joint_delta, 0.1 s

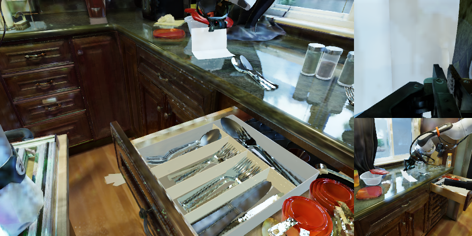R joints 2 33 27 -89 30 137 8, 670 405 91, 6 64 -77, 7 76 64, 9. Camera 211 -394 278, 31 78 -55, 93 -37 0

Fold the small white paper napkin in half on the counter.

R501503500504499494501491
